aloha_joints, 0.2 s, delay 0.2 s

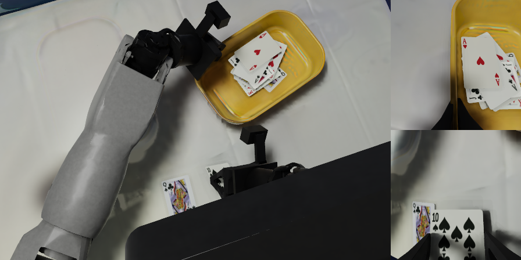R joints 36 -21 22 130 -68 -42 -38, 252 -41 46, 39 47 -79, -5 -85 -53, 56. L joints 18 18 -43 -92 1 42 45, 509 -115 60, 12 -71 -69, -95 -28 12, 4. Camera 158 54 990, 21 -7 -97, -32 -95 0
[0.321, 0.320, -0.756, -1.599, 0.013, 0.725, 0.791, 0.05, 0.626, -0.375, 0.380, 2.276, -1.187, -0.734, -0.665, 0.62]

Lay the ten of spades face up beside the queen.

[0.321, 0.320, -0.756, -1.599, 0.013, 0.725, 0.791, 0.00, 0.639, -0.366, 0.374, 2.264, -1.170, -0.709, -0.647, 0.58]
